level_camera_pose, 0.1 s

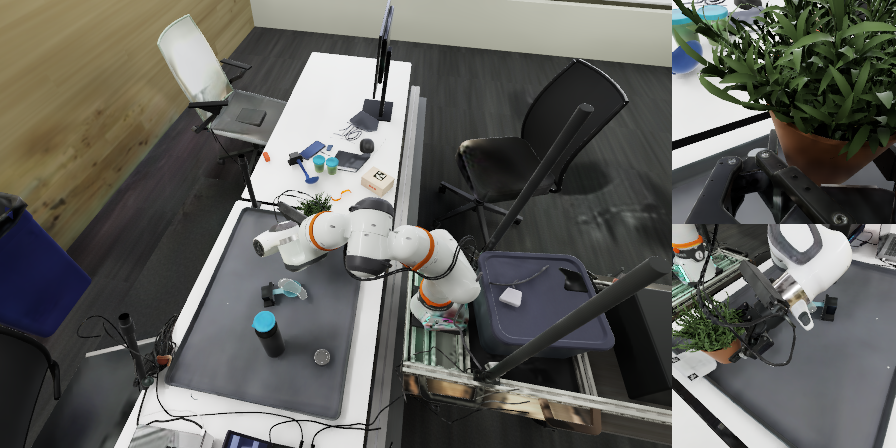R -78 1162 881, 56 44 71, 79 -2 -61, 77. Camera 1258, 1 80 60, 100 -1 0
R480790470556544571579498439077

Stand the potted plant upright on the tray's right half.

R473795464557540572579499438036
